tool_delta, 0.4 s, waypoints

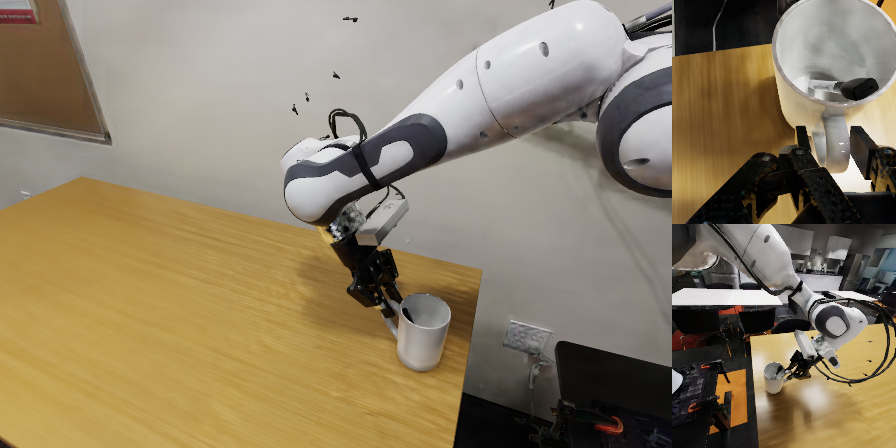R 101 512 528, 52 80 -30, -52 2 -85, 37. Camera 610, -1 53 85, 100 1 0

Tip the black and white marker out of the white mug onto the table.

R496504503496501501463
